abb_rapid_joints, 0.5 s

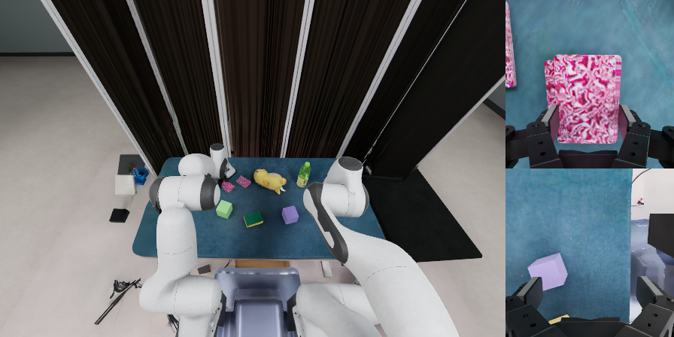R joints -1 -42 -1 -153 0 113 44, 333 -259 311, 3 0 -100, -100 0 -3, 85. L joints 0 35 -2 -106 1 142 80, 642 231 44, 0 0 -100, -79 61 0, 53. Camera -86 13 1097, 63 3 -77, 5 -100 0
T_ROB_R: MoveAbsJ [-0.7,-41.6,-0.8,-153.5,-0.3,113.5,43.9], vmax, fine, tool0;
T_ROB_R: g_MoveTo 84.9;
T_ROB_L: MoveAbsJ [0.1,35.3,-1.7,-106.2,1.3,141.6,80.1], vmax, fine, tool0;
T_ROB_L: g_MoveTo 52.8;

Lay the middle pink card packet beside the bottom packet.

T_ROB_L: MoveAbsJ [0.1,35.0,-1.6,-106.3,1.3,141.2,80.1], vmax, fine, tool0;
T_ROB_L: g_MoveTo 13.1;
